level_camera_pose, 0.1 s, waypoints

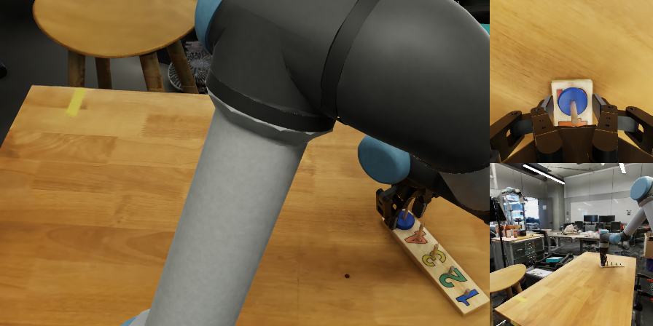R 278 832 685, 0 100 0, 89 0 46, 49. Camera 865, 0 72 70, 100 0 0
R569708421500600500589500546049

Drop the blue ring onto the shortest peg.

R569708421500600500589500547049
